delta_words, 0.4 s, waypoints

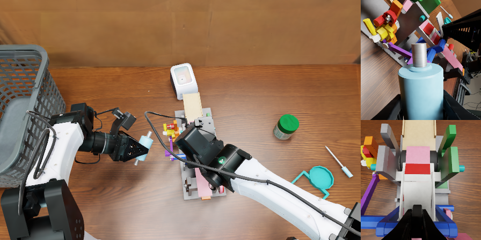R 52 699 290, -6 81 59, 99 0 10, 10. L -123 686 280, 83 55 8, 49 -65 -58, 38. Camera 866, -1 88 48, 100 1 0

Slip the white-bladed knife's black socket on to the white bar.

R left 2 down 1 away 4 tipnear 6 close 10 L right 0 tipaway 0 close 10
